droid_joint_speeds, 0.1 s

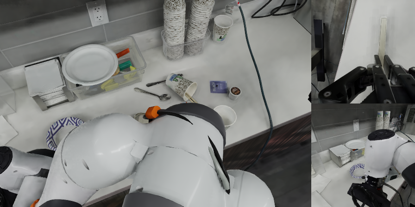R joints 0 17 34 -129 -17 143 133, 446 311 36, 1 1 -100, 100 7 1, 11. Camera 99 131 907, 42 -31 -85, -58 -81 0

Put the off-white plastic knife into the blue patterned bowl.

[-0.17, -0.53, 0.02, 0.07, 0.66, -0.53, -1.05, 1.00]
